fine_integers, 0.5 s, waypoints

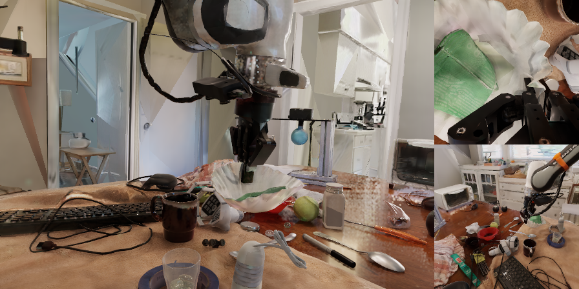R 589 -26 143, 5 14 -99, 32 93 15, 7. Camera 173 -394 249, 67 73 -9, 74 -67 4
58903,-2555,14309,5110,30628,2336,699

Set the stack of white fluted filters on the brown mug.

54503,12772,18512,5284,30738,1866,0
